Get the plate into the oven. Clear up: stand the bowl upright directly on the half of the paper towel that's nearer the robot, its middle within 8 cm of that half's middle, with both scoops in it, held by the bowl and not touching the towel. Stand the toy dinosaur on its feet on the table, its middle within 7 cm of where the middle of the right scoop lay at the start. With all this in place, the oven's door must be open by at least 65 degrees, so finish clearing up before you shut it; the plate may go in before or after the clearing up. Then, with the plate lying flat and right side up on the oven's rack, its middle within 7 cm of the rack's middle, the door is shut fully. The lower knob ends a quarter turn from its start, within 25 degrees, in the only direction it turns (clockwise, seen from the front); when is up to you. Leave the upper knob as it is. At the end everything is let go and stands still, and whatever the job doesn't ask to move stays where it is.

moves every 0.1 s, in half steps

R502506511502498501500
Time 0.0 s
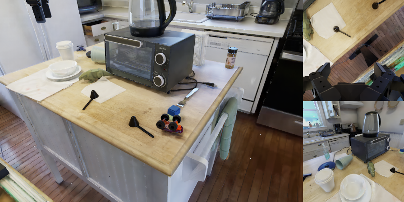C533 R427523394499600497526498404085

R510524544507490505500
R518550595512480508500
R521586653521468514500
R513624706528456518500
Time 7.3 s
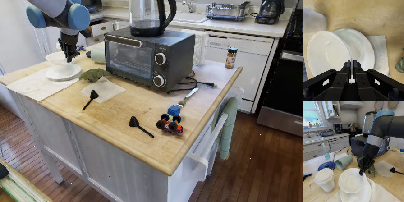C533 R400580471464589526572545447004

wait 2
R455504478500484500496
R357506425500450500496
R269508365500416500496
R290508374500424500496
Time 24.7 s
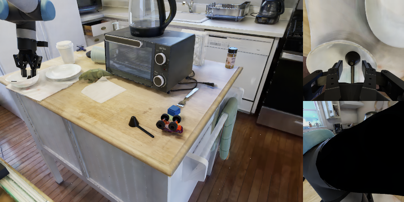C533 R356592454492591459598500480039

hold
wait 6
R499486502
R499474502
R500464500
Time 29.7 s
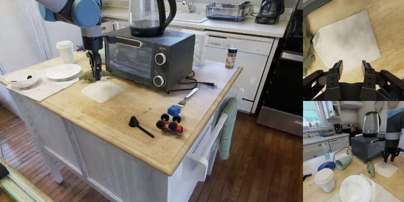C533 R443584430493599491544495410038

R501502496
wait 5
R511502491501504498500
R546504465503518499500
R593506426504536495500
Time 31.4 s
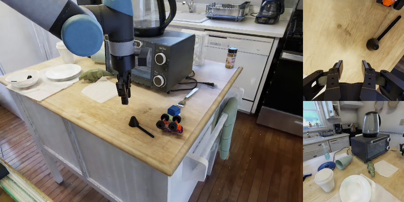C533 R479587388497600499488498401038

R557504384502542494500
R532502431501526496500
R516500465501514498500
R508500484501506498500
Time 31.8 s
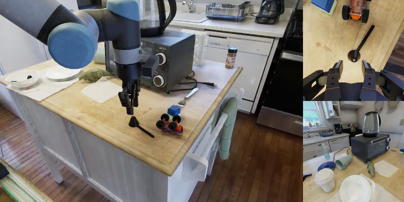C533 R484587377499600499474499403038

R505500493
hold
hold
hold
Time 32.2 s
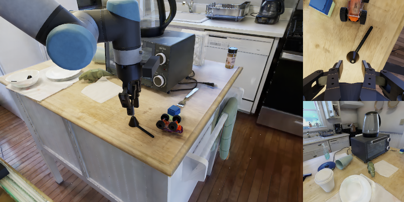C533 R485587376499600500473499404038

hold
hold
R497512501500500500514
R497524501500500500514
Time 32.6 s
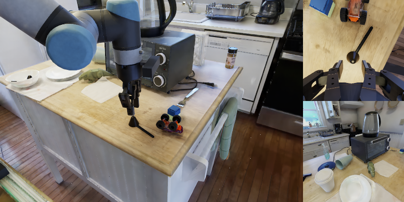C533 R485587377500600500473500404038

R498536499500502500514
R496544499499502502514
R496550499
R496552499
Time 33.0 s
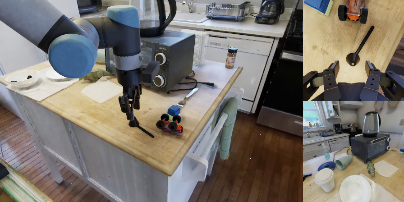C533 R485592376500600500473500404051

R496552499
R496544499
R496532499
R498522499
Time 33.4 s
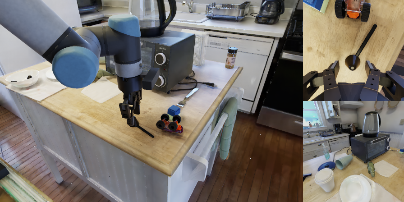C533 R484596376500600500473500404051

R498514499
R498510499
R498506499
R498506499
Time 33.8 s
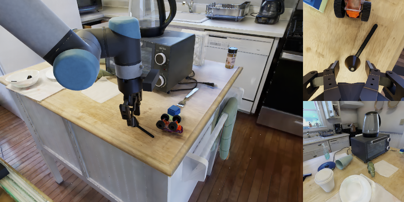C533 R484597376500600500473500404051

R498504499500500500460
R498504499500500500460
R498502499500500500460
hold
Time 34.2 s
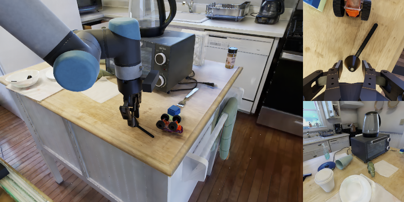C533 R484598376499600500473499404033

R500500500500500500461
R500498500500500500473
R500498500500500500473
R500498500500500500473
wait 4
R502486501
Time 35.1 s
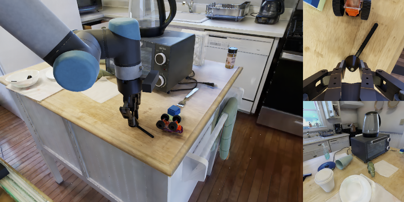C533 R484598376499600500473499404026

R502474501
R503464499
R504456499
R504452499
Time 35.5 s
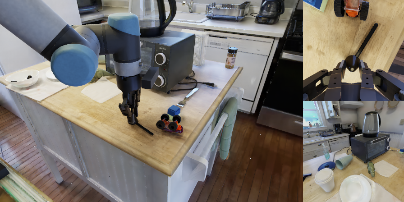C533 R484594376499600500473499404026

R504450501
R504448501
R504448501
R504456501
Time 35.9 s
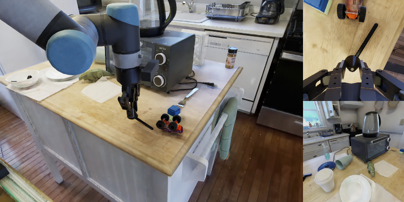C533 R484589376499600500473499404026

R495460507
R489466513
R481468519
R477468524
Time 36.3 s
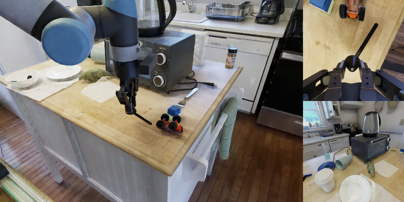C533 R482585377499600500472499404026

R474468527
R471468528
R469468527
R469468527
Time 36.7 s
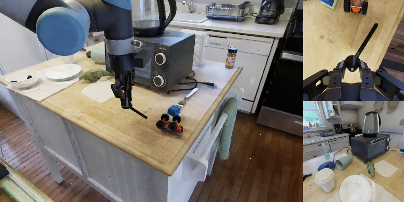C533 R479581380499600500472499404026

R475474523
R481482517
R490488511
R493494508
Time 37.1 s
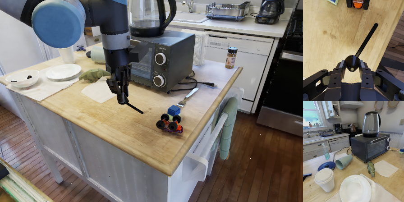C533 R477579382499600500472499404026

R496496505
R499498504
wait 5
R501500503
R498500506502494501490
R495500513502488501490
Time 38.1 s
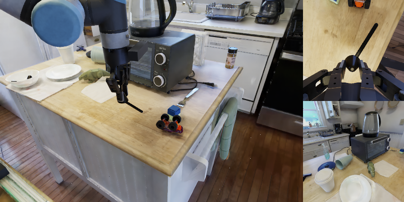C533 R476578383499600500473499404026

R490500522502480501490
R486502533504470501490
R481502544503460503490
R475502555505452504490
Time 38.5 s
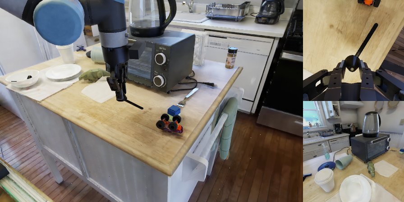C533 R474578386499600501484501401026

R469502565505442504490
R462502574505434504490
R455502582507426505490
R448504588507420505490
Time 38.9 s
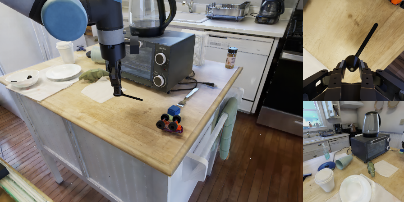C533 R470578395497600502510503401026

R442504594509412505490
R434504598509406503490
R427504602511400504490
R419504605511396504490
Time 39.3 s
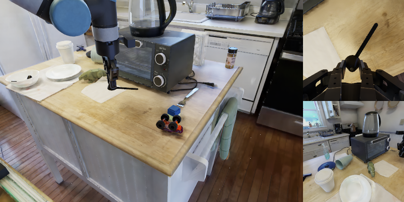C533 R463578406494600505547507412026

R410504608513390505490
R401504610513386505490
R394504609515382505490
R386502609516380503490
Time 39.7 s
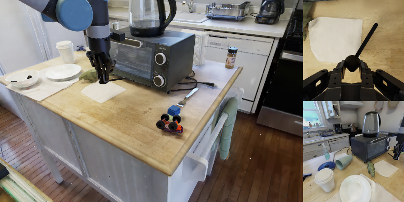C533 R453579417491599506578511438026

R379502606518378504490
R371502603520376505490
R366502600520374505490
R359502595521374505490
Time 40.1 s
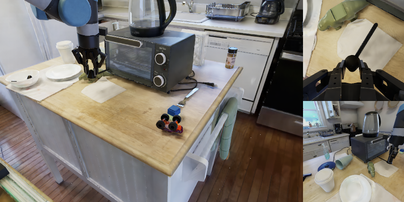C533 R437579432485599508598516492026

R355502589521374505490
R350502584523374506490
R346502578523374506490
R344502571525374507490
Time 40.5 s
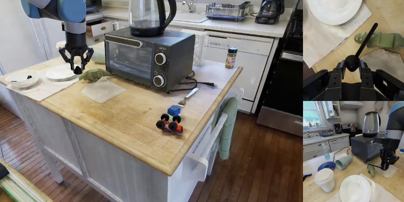C533 R419579442479597507588516544026

R342502564525376507490
R341502557525378507490
R341502551527382507490
R341502542527384507490
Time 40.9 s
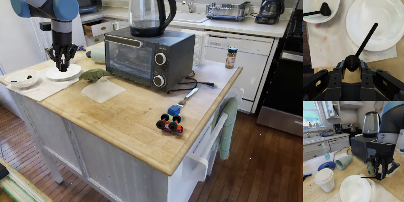C533 R400579450473596506555511583026

R343500537526388509490
R348500530526392509490
R354500524525398509490
R358500519524402510490
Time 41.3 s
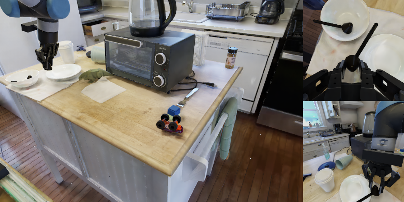C533 R382579454468595503512501599026

R366500513524408510490
R372502509522414510490
R382502504522420510490
R392502501520426509490
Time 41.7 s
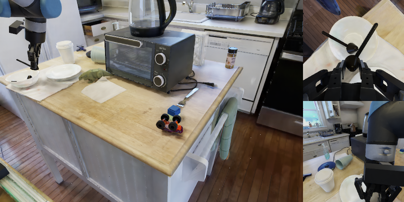C533 R366578455464593499475491597026

R401502499518434508490
R412500497516442508490
R425500497514450507490
R437500497511458506490
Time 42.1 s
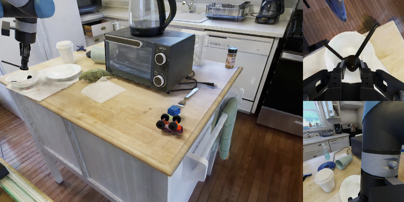C533 R355578455462592497452483586026

R450502498509468505490
R465502498505476504490
R477502498503486503490
R487502500501492503490
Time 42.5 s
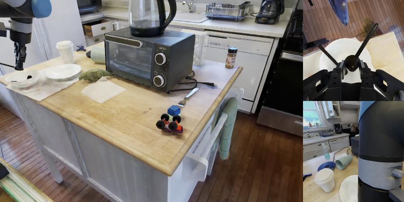C533 R351578455461592495444480580026

R494502500
R496502499
hold
hold
